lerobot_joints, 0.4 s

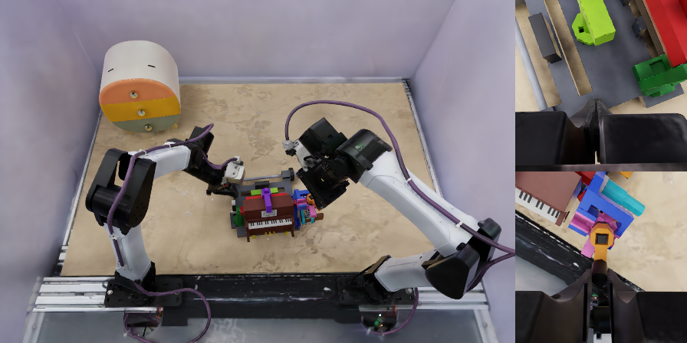R joints 41 78 80 -78 -1 3, 177 -146 210, 17 18 -97, 63 -78 -3, 16. L joints -21 108 62 -33 53 76, 279 71 40, -20 -79 -58, -97 22 3, 0. Camera -162 13 966, 49 -1 -87, -1 -100 0
{"right_j1.pos": 41.4, "right_j2.pos": 77.9, "right_j3.pos": 80.4, "right_j4.pos": -77.6, "right_j5.pos": -0.6, "right_j6.pos": 2.7, "right_grip.pos": 18, "left_j1.pos": -21.3, "left_j2.pos": 108.2, "left_j3.pos": 62.1, "left_j4.pos": -33.4, "left_j5.pos": 53.4, "left_j6.pos": 75.7, "left_grip.pos": 0}

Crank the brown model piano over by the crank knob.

{"right_j1.pos": 43.8, "right_j2.pos": 82.2, "right_j3.pos": 84.0, "right_j4.pos": -77.1, "right_j5.pos": -1.7, "right_j6.pos": 6.7, "right_grip.pos": 0, "left_j1.pos": -21.0, "left_j2.pos": 110.1, "left_j3.pos": 60.8, "left_j4.pos": -33.8, "left_j5.pos": 48.5, "left_j6.pos": 75.5, "left_grip.pos": 0}
